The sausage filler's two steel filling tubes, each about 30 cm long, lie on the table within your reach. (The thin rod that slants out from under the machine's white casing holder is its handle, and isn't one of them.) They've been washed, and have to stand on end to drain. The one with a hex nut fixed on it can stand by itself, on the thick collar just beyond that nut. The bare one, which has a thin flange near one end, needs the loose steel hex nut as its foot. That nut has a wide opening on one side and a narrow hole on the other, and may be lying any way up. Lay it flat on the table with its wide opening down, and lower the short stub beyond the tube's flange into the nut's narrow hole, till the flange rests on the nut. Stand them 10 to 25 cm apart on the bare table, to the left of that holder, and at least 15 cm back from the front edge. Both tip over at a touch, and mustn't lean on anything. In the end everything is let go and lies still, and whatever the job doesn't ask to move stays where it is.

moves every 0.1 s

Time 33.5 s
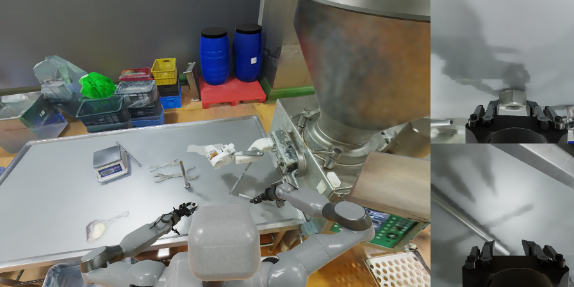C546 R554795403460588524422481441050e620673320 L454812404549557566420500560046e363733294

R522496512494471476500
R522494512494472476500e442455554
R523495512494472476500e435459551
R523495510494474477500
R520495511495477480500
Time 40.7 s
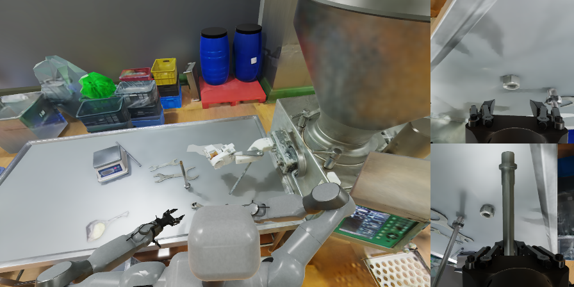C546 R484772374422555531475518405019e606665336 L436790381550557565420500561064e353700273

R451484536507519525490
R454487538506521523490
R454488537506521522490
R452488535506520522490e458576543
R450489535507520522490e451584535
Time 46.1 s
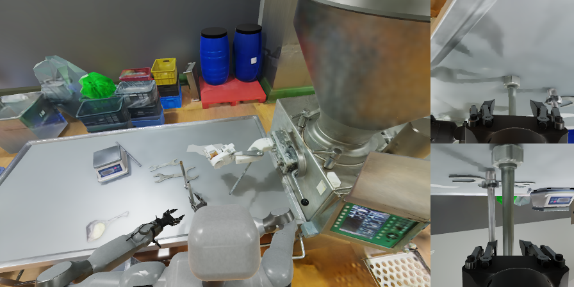C546 R451776404439498579421500438044e583742346 L436790381550557565420500561064e353700273

R500501500500500500509
hold
hold
hold
hold
R505498491500500500511
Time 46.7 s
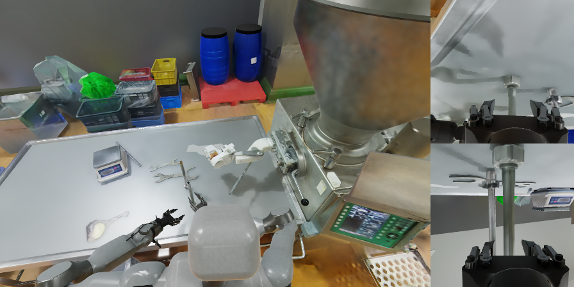C546 R452776404439497579421500439050e584742346 L436790381550557565420500561064e353700273

R511495484500500500511
R522491469499500500507
R532488459
R532488457
R530491463
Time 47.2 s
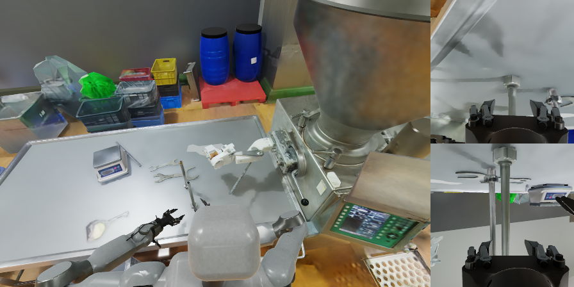C546 R463769388438497579421500438059e594739340 L436790381550557565420500561064e353700273

R521494474e523497481
R515498484e516499484
R508499493
R504499498
hold
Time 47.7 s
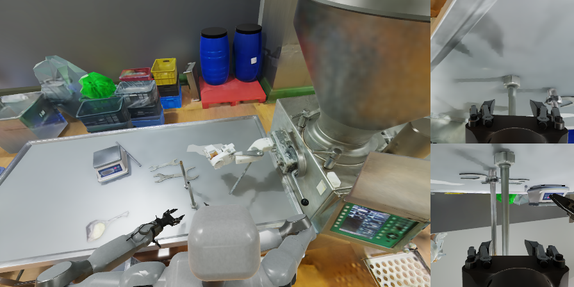C546 R468768382438498579421499438059e600739335 L436790381550557565420500561064e353700273

hold
hold
hold
hold
hold
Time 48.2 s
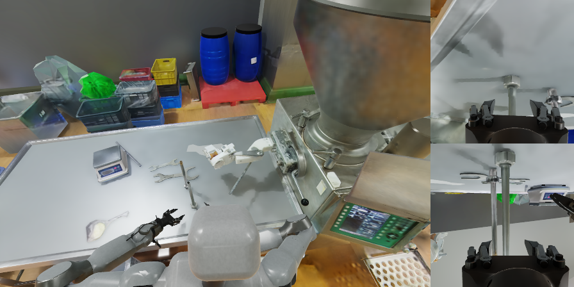C546 R468768383439498579421499439059e601739335 L436790381550557565420500561064e353700273

hold
hold
hold
hold
hold
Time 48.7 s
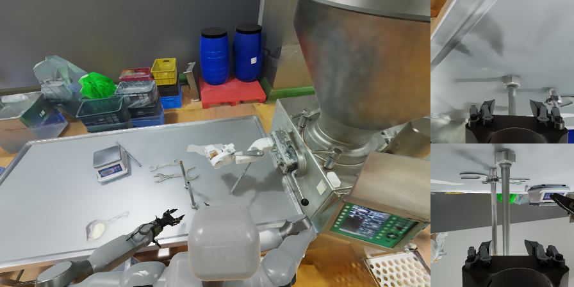C546 R468768383439498579421499439059e601739335 L436790381550557565420500561064e353700273

done
